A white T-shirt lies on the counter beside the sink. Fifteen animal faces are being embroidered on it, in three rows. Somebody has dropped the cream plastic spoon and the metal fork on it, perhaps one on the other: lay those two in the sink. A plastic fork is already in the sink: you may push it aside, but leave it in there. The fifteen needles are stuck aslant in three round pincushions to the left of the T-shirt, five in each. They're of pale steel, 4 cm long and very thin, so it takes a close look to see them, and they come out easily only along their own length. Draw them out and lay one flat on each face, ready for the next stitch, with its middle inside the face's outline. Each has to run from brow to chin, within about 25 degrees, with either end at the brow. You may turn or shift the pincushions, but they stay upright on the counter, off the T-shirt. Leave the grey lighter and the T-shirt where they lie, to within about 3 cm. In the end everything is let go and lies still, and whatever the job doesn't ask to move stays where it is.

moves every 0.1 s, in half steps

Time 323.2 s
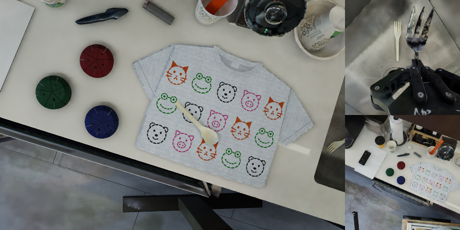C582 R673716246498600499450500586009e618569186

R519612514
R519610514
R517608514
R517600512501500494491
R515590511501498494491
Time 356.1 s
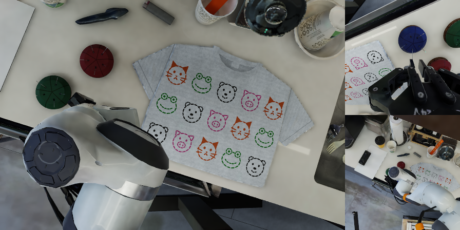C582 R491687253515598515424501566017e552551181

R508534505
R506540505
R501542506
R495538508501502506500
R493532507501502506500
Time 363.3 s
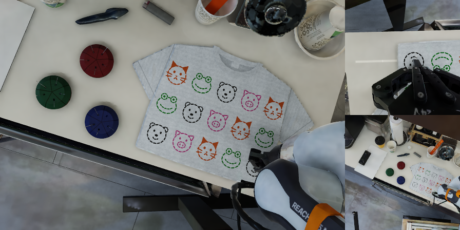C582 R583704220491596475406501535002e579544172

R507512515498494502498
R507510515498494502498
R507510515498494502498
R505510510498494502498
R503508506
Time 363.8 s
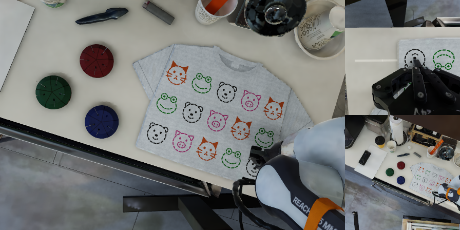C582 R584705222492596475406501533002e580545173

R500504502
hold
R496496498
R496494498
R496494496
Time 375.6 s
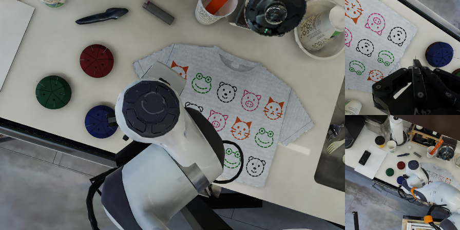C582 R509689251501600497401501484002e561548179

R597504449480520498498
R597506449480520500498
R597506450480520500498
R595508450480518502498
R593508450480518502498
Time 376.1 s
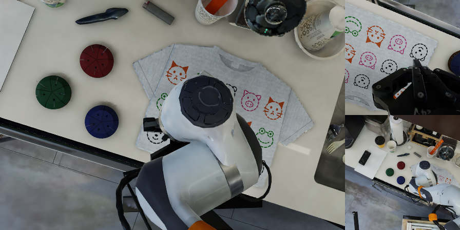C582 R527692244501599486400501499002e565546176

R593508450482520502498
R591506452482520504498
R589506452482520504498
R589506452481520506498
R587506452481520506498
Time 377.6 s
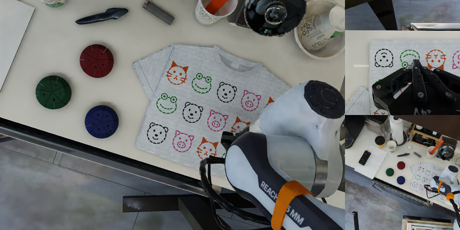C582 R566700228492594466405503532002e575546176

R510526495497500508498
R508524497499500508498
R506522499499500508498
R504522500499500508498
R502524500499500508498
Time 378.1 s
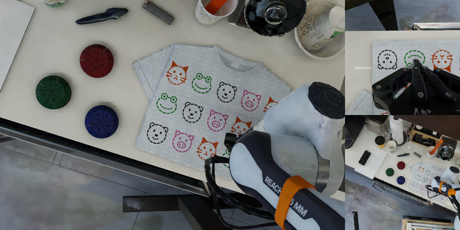C582 R568703227491593465406503533002e576547178

R498520502499498508498
R498518504501498506498
R495514506501498506498
R495512506501498506498
R496510504499498506498
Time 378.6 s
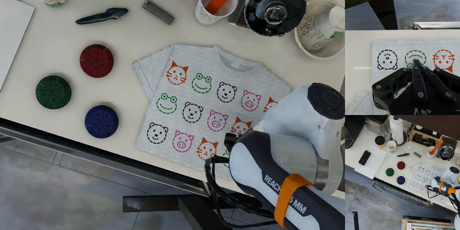C582 R568704227490593465406503533002e576547179

R496510504499498506498
R496510504499500506498
R498508504
R498504504
R498500504
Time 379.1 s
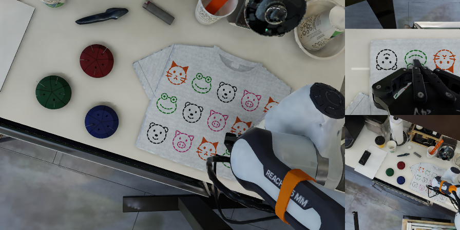C582 R568705227488593464406501533002e577548181

R496498502
R496498500
hold
hold
hold
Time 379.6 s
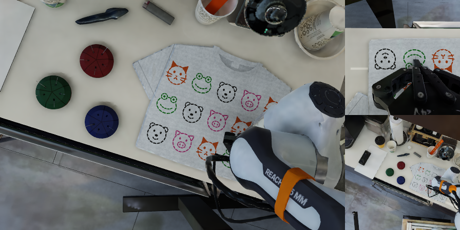C582 R568705227488593465406500533002e577548181

R502498498500500500515
R502498498500500500515
R500498498500500500513
hold
R494478499
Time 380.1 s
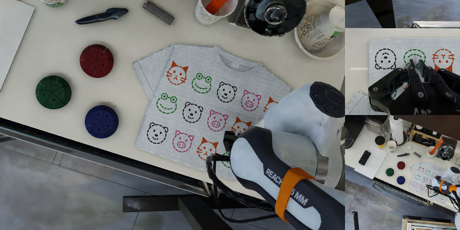C582 R568705227488593465406500533017e577548180

R490456501500502500500
R465432509502508498500
R443414513502514498500
R424414515502520496500
R416422517503524494500
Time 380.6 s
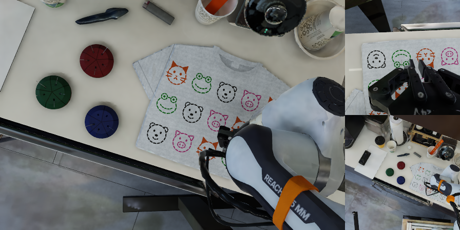C582 R560696231485593468408498539017e574545174

R414434514501526494500
R410452514501530494500
R410464516501534494500
R408474518501536494500
R408482522503538494500
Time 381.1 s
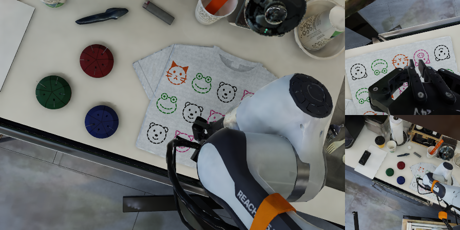C582 R543688234481594472416499555017e570543169

R405490526505538492500
R405494528505538492500
R403498527505540492500
R403502531505540494500
R403506531505540494500
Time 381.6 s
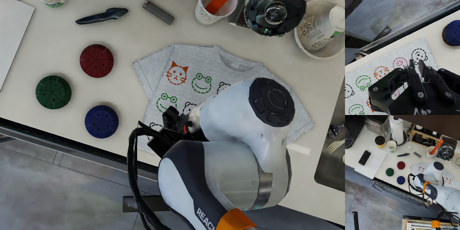C582 R525686239479596481431499572017e566543169

R401508533503540494500
R399508533503540494500
R399508533503540494500
R401508533503540494500
R411510530501536492500
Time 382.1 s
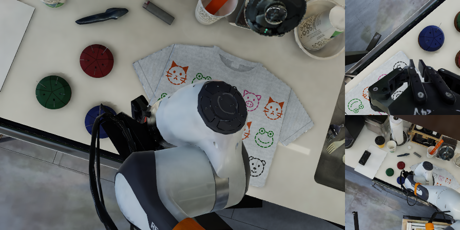C582 R507686244477597488450499587017e562545173

R423510529501532492500
R435512526501526492500
R454512524501520494500
R464512521501518494500
R472510520501516494500
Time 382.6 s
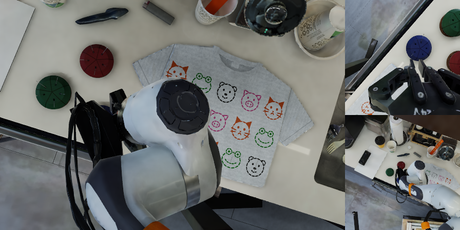C582 R497686246478597491463500593017e559547176

R474510518503514494500
R474508516503512494500
R477508514503510494500
R477508514503510494500
R479508514503510494500
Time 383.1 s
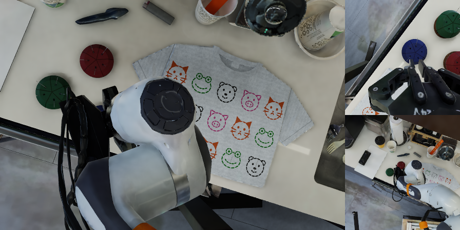C582 R493686248479597493468500595017e557548177

R483510513501508494500
R487510511500506496500
R493510509
R497508508
R497508508
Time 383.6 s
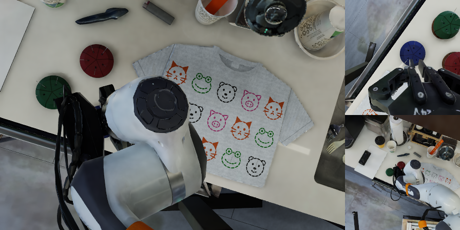C582 R492687249479597493470500596017e556549178

R497506508
R495506506
R496506504
R498504502
hold
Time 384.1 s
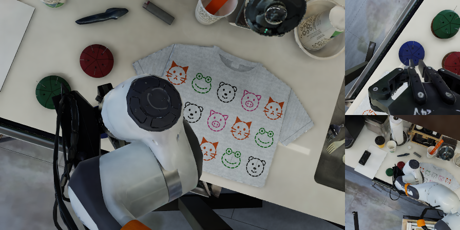C582 R491688249480598493471501596017e555550179

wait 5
R483510492
R465520487
R467520487
R467528489
R470532493
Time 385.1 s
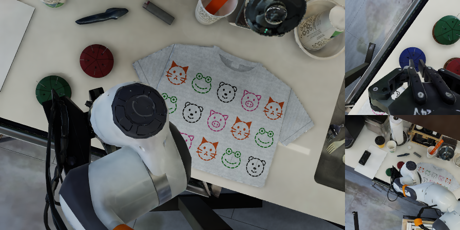C582 R486691247480598494471500596017e553551181

R474534496500502500500
R476532498
R480528498
R482524500
R486520501
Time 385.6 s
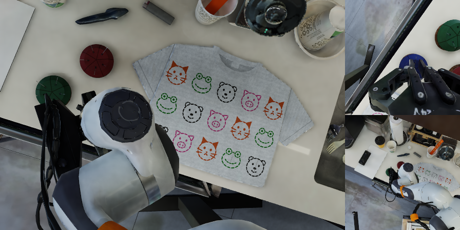C582 R482696246480598494472500596017e550554184

R486518501
R486516501
R488514499
R492510501
R496506502
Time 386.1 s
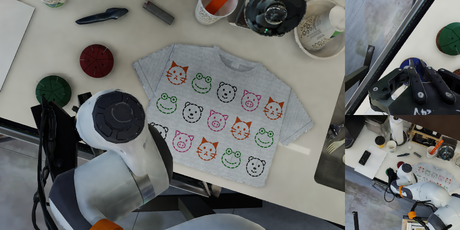C582 R480698246480598494472500596017e549555185

R498504502
hold
hold
hold
R500502502500502500483
R500502502500502500483
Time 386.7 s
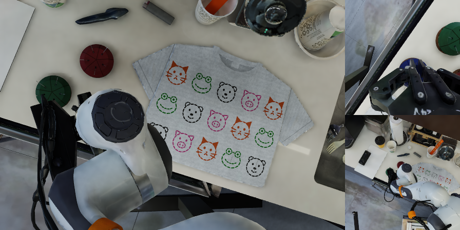C582 R480699246480598494472500596009e549556186

R500500500500502500486
hold
R492492495
R485484491
R477474486
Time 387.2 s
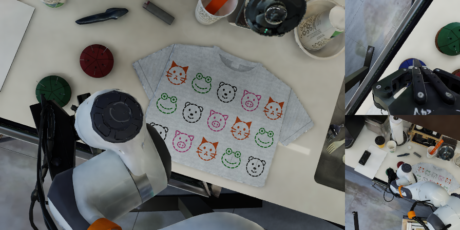C582 R479698246480598494473500596002e548556185

R472466481
R489444483500494498498
R514426483500488496498
R551432487499478494498
R585446488499470490498
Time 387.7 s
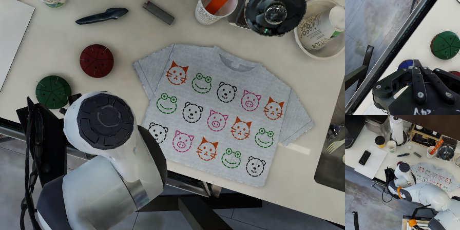C582 R478691246481598495468499595002e549553181

R610464488501466490498
R622480485501462488498
R624488481501460488498
R622488479501460490498
R618490479501460490498
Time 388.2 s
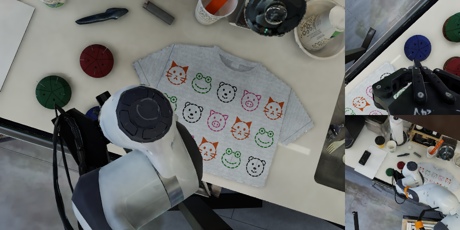C582 R496689247488599495449499586002e555549178

R618492479501460490498
R618492479503460490498
R616496478503460490498
R616498478503460492498
R614500480505460492498
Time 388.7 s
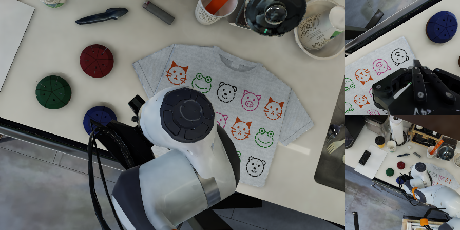C582 R515691247495600495432500573002e560546175

R612504484507460495498
R610506484509460495498
R610506484509460495498
R610506486509460495498
R608506486509460495498
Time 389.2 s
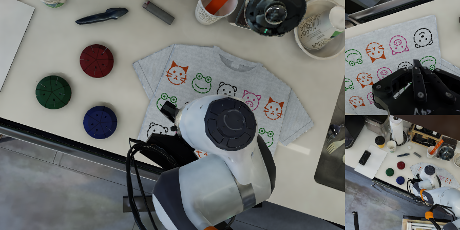C582 R534694248500600499417500556002e564545174

R608506486509462495498
R600512485506464497498
R588516484506468499498
R574518485506472499498
R562518485504476498498
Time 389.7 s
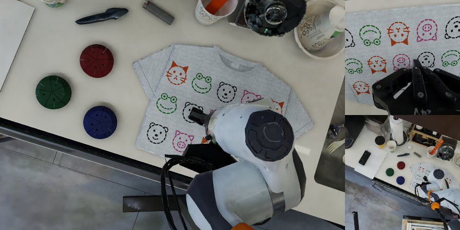C582 R550698247502600504409500541002e567545174

R549518486504480498498
R537520489502484500498
R527522490500488500498
R521522490500492500498
R517522491500492500498
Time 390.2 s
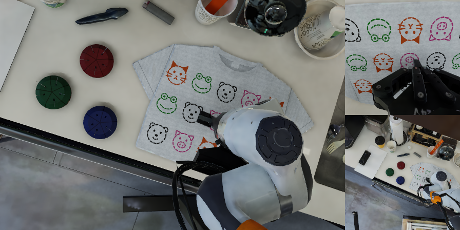C582 R555701247502600505406500535002e568546177

R517522491500494500498
R517522491500494500498
R515518493
R513512493
R510506495
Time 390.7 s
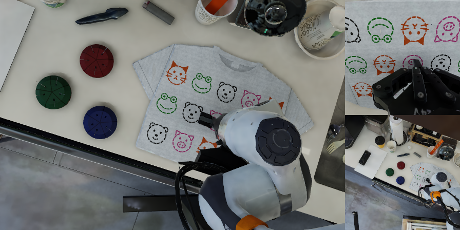C582 R556704247502600505406500535002e569548179

R509502495
R509500495
R509500495
R509500495
R507500495
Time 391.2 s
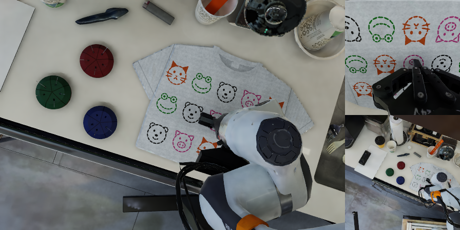C582 R556705247502600505406500534002e569548180

R505500494
R502500496
hold
hold
hold
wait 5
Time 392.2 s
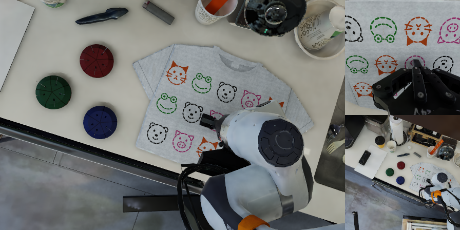C582 R557705246502600505405500533002e569548180

R500498500500500500515
R500498500500500500515
R500498500500500500513
hold
R494478499
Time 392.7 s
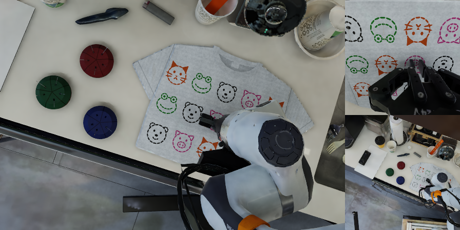C582 R557705246502600505405500533017e569547179

R490456501
R466438503494500501500
R448428499488502503500
R428432502484502505500
R415440506482500504500
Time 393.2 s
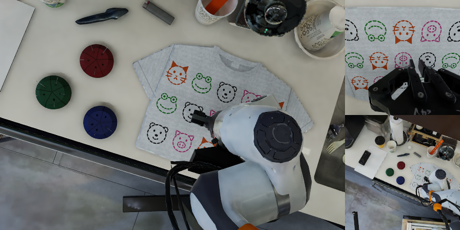C582 R549695247500600502406500533017e568544172

R411452510480500504500
R405470511477500506500
R399484511475502508500
R394494513475502510500
R390504514473504510500
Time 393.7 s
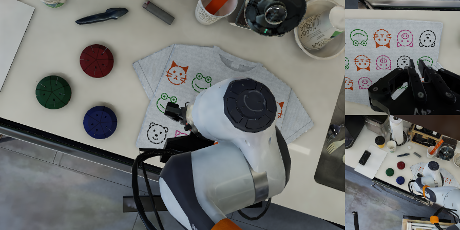C582 R533688249497600492405500532017e565544172

R388512516471504509500
R386514516471504509500
R384516518469506507500
R382516517469506507500
R382514517469506507500
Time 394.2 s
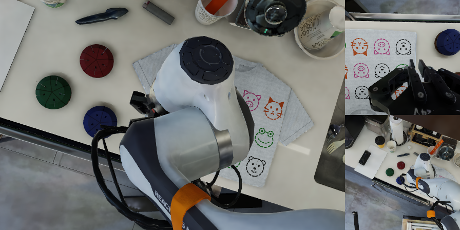C582 R515688251492597478405499531017e562549181

R386514518471506507500
R396514515473506508500
R409514512475506506500
R421514509478506504500
R433512508480506504500
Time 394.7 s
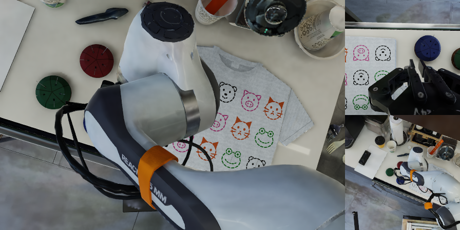C582 R501688253488594468405499532017e558556190

R447510505484506503500
R454508502486506501500
R458508498486506501500
R458506496486504501500
R458506496486504501500
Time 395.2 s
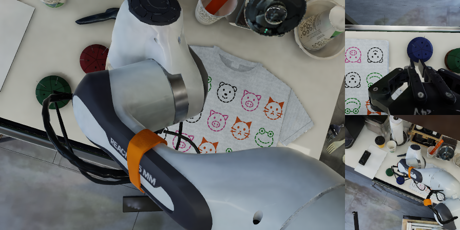C582 R496689255486592464405498532017e557559194

R460508496488504501500
R460508496488506501500
R466508495488506499500
R472508495488506499500
R476508494490504499500
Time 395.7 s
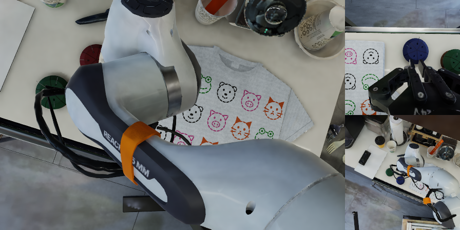C582 R493689255485591462405498532017e556561195

R478508494490504499500
R481506492490504499500
R481506492492504497500
R482506494494504497500
R488506497
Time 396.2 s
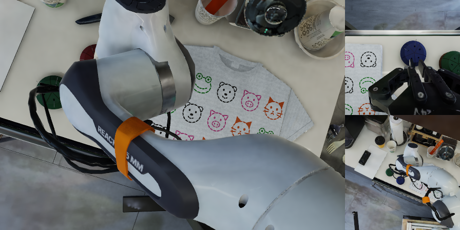C582 R490689254485590459406500534017e555563197

R496504500
R504502502
R506498503
R504498500
hold
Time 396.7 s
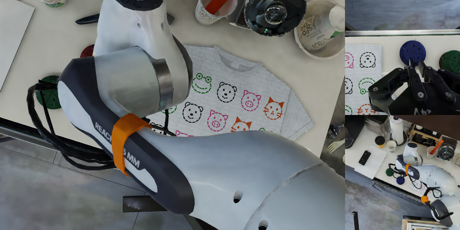C582 R490690255485590459406501535017e554564197

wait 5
R494504479500502500500
R485510461500504500500
R481518448500506500500
R481524448502508500500
R484524456504508500500
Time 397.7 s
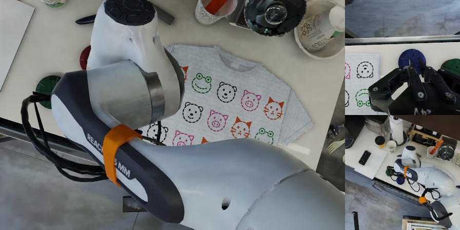C582 R487693248484589457407501536017e553563196

R489520465506506501500
R493516471506506501500
R494510477506504501500
R496508480506504501500
R496508482506504501500
